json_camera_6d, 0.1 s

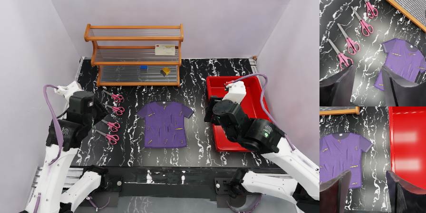R 210 9 727, -3 -52 85, 100 5 6, 55. L -242 15 765, -15 -36 92, 83 -56 -8, 41. Camera 947, -1 -51 -86
{"right": {"position": [0.210, 0.009, 0.727], "rotation": [0.079, -0.850, -0.521, 0.997, 0.053, 0.064], "gripper": 0.055}, "left": {"position": [-0.242, 0.015, 0.765], "rotation": [-0.542, -0.751, -0.378, 0.827, -0.556, -0.082], "gripper": 0.041}}

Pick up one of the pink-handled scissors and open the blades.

{"right": {"position": [0.181, 0.018, 0.750], "rotation": [0.109, -0.880, -0.462, 0.991, 0.061, 0.118], "gripper": 0.049}, "left": {"position": [-0.242, 0.040, 0.798], "rotation": [-0.623, -0.739, -0.256, 0.768, -0.640, -0.021], "gripper": 0.034}}
